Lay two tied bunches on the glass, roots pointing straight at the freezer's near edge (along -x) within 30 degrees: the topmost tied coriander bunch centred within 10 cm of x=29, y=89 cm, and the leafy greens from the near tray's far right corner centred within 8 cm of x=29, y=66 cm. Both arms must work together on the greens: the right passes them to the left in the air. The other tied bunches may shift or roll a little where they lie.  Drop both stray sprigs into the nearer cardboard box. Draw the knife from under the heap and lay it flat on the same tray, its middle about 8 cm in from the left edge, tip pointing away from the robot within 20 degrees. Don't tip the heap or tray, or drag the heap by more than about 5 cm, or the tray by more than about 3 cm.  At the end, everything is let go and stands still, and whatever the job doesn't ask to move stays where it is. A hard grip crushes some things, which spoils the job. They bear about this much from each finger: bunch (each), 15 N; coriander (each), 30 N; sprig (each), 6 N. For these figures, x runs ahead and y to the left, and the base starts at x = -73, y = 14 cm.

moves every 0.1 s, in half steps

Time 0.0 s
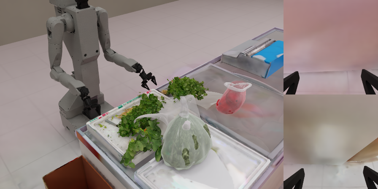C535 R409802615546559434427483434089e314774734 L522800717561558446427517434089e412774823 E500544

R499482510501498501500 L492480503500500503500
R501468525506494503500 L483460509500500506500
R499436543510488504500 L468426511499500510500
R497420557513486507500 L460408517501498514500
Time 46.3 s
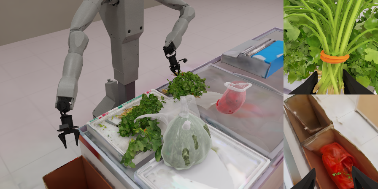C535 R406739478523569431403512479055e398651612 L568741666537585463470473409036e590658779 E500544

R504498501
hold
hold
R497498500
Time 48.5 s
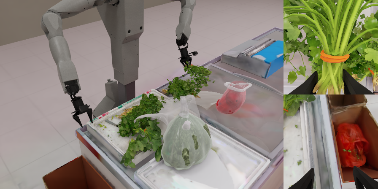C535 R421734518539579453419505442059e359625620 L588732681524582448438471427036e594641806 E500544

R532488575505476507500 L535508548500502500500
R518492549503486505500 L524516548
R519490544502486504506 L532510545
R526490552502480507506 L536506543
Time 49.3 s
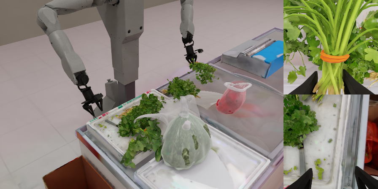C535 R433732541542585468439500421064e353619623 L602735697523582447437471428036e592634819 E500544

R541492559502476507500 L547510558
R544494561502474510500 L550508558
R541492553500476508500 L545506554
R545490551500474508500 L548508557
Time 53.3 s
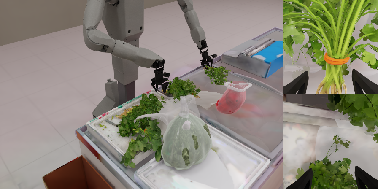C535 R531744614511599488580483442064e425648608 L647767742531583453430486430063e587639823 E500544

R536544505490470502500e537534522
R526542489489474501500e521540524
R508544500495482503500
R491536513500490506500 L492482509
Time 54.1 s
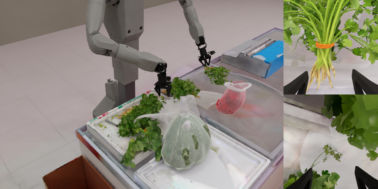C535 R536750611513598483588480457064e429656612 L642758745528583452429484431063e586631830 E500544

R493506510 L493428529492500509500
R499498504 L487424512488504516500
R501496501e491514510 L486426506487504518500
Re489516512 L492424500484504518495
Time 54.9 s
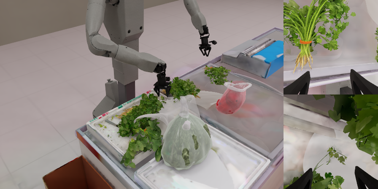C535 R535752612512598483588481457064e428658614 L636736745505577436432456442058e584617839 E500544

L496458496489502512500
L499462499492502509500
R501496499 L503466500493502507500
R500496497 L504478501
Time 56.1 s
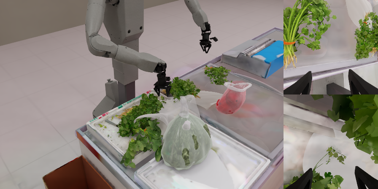C535 R535751612513598483588481457064e427660614 L633726743494571429436443448053e583613841 E500544

L503492503
L504492504
L503494503
L503494503
L500496500
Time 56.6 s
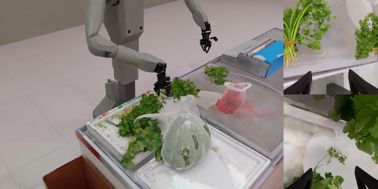C535 R535752612512598483588481457064e427660615 L634726744494571429436443448053e583613841 E500544

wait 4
R503510497
R504524496500498500500
R505538494500496500500
R508542497500494500500
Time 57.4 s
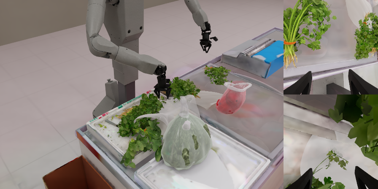C535 R536756611513598484589482459064e428661616 L633726744494571429436443448053e583613841 E500544

R508526500
R507522501
R507522498
R507522498500498500500
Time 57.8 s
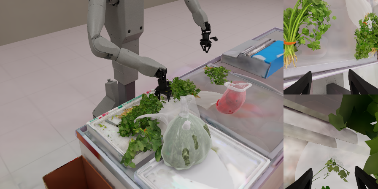C535 R537760611513598485590482461064e431663617 L633726743494571429436443448053e583613841 E500544

R503520497
R500524494
R497526492
R494524492496504502500
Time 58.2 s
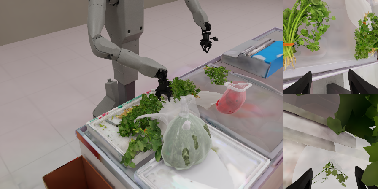C535 R538761612514598488591483462064e432664618 L633726742494571429436443449053e584613840 E500544

R491526489494504500500
R491530486493506502500
R488534484493506502500
R485534481493506502500
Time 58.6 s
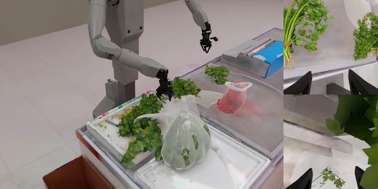C535 R540762613515598489591482462064e433664619 L633726742494571429436443449053e584613840 E500544

R479532479492506503500
R474530475490506505500
R474530475490508505500
R474528475490508505500
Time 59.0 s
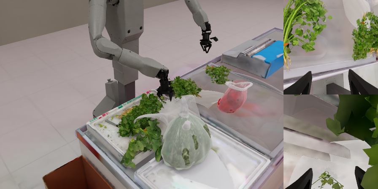C535 R541762614516598489591482462064e434665619 L634726742494571429436443449053e584613840 E500544

R473528473490508505500
R471528472490508505500
R471528472490508505500
R473528473490506505500
R473528473490506505500
R473528473490506505500
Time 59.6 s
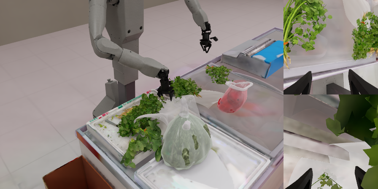C535 R542762614515598490591482463064e434665619 L633726743494571429436443448053e583613841 E500544

R473528473490508505500
R474528475490508505500
R475528474490506505500
R473528473490508505500
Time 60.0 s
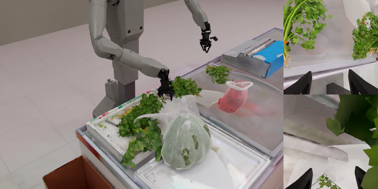C535 R543762615515598490591482463064e435665619 L633726744494571429436443448053e583613841 E500544

R500500500500500500500 B500500500
hold
R494494497
R493494493
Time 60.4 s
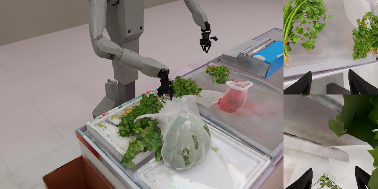C535 R542762615515598490591482464064e435665619 L633726744495571429436443448053e583613842 E500544

R495496493
R498498496
R500498494
R493490493
R485480489
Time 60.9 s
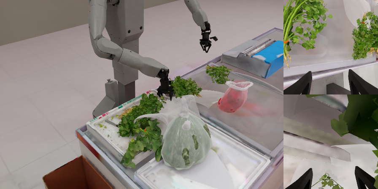C535 R541762615515598489591482463064e434664618 L633726744495571429436443448053e583613842 E500544

R476482481499496501500
R477486474499492501500
R486490479499492501500
R492498485500494503500
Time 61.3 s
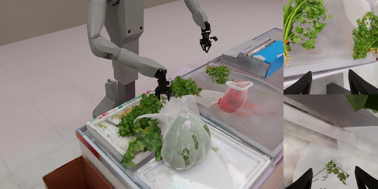C535 R537761611514598489593483467064e430662616 L633726744495571429436443448053e583613842 E500544

R495506490501494501500
R495508490500494500500
R497504494
R501506499
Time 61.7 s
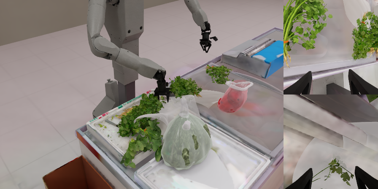C535 R536762610514598489594484470064e430662616 L633726744495571429436443448053e583613842 E500544

R506508500
R504512498
R503508497
R499506501
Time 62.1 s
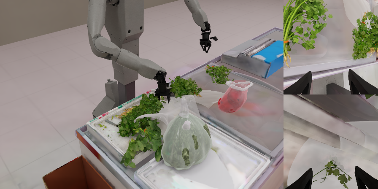C535 R537763609514598489594483470064e431663617 L633726744495571429436443448053e583613842 E500544

R500502506
R500500506
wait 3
R503502503501502501500
R507504504501504501500
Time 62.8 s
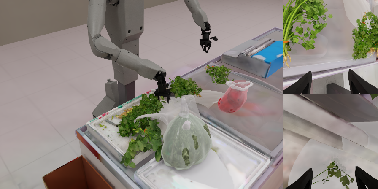C535 R536764609514598489594484469064e431663617 L633726744495571429436443448053e583613842 E500544

R507508504
R506508508501504501500
R503506506
R503506503
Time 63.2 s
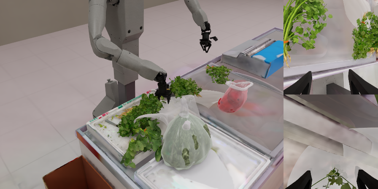C535 R537767610512599489593485468064e433664618 L633726744495571429436443448053e583613842 E500544

hold
hold
R503496503
R504496501
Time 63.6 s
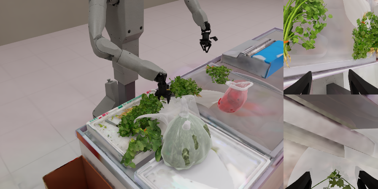C535 R537767610512599489593485468064e433665618 L633726744495571429436443448053e583613842 E500544

R501496501
R501496501
hold
hold
R500498500500500500477
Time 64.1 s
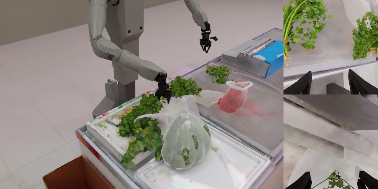C535 R537767610512599489593485468059e433665618 L633726744495571429436443448053e583613842 E500544

R500496500500500500477
R500498500500500500487
hold
hold
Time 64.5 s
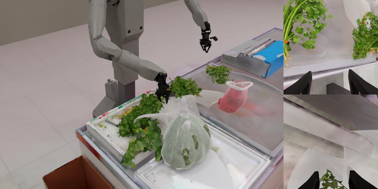C535 R537767610512599489593485468041e433664618 L633726744495571429436443448053e583613842 E500544

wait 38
R500482503
R500468503
R500454508503502500500
R502444504
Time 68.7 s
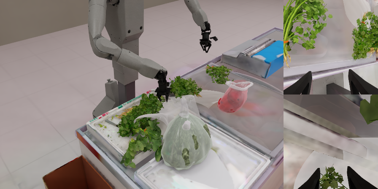C535 R537763614512599491594486467041e432663617 L633726744495571429436443448053e583613842 E500544

R499442501511512499500
R499444504520520499500
R496452504524524497500
R488460505525524499500
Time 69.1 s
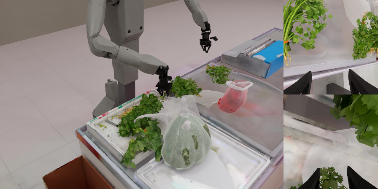C535 R538752615513599503588489454041e429661615 L633726744495571429436443448053e583613842 E500544

R483466509526522502500
R482470511527522503500
R488476511520518502500
R490482505513514501500
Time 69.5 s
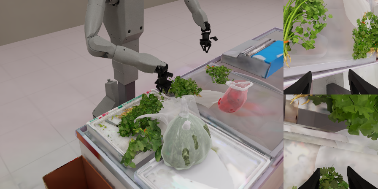C535 R537746616514598516581498441041e426661615 L633726744495571429436443448053e583613842 E500544

R492492503507506501500
R492500503
R494500500
R497500500
R496500499
hold
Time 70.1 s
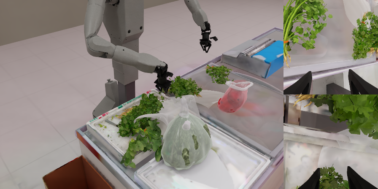C535 R536745617514597518580500440041e425661615 L633726744495571429436443448053e583613842 E500544

hold
hold
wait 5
R492492503503506497500 L488506486503500500495
R483488507505512494500 L477514471507502501495
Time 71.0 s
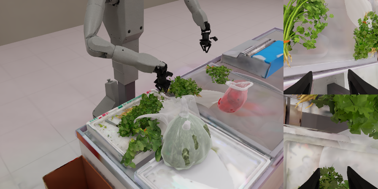C535 R536744618516597520579500438041e423661615 L633726744495572431436445446049e583613841 E500544

R468486509505520491500 L461522454510502501493
R457490509507524493500 L450526439511504499493
R457494512508522494500 L450520441507504501493
R458494510507522493500 L452520443507504501493
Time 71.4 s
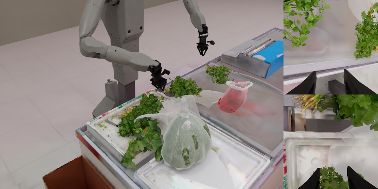C535 R530741619525594521568498427041e412662616 L625732736495577437435449443038e584617839 E500544

R458488510508524491500 L456524444511504499493
R461488513507522493500 L461522451511504499493
R455492508508524494500 L455524443507504501493
R452490508510526492500 L455530443508502500493
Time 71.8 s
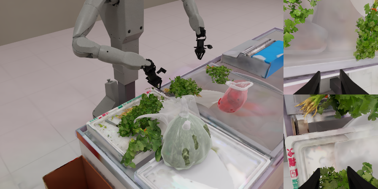C535 R524738621536591521555498416041e400663619 L619737728496582444434455440026e586623834 E500544

R455492508508520494500e440488510 L464526454508502500493
R445496496507524495500e434482510 L461530451507504501493
R441488487510528495500 L462538449508504500493
R451488488506522497500 L473530462506502500493
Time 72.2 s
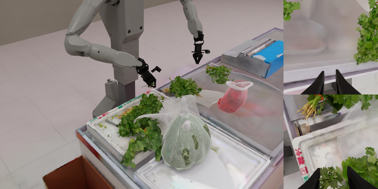C535 R516734619544587520540501408041e387661622 L613744719496586449433460438015e588630828 E500544

R444500481507520501500 L470532462503502500494
R441494470510526501500 L477538469504502498495
R443494473510524501500 L482538475507500498495
R439500461507520504500e453460498 L480536474504502498495e495540476
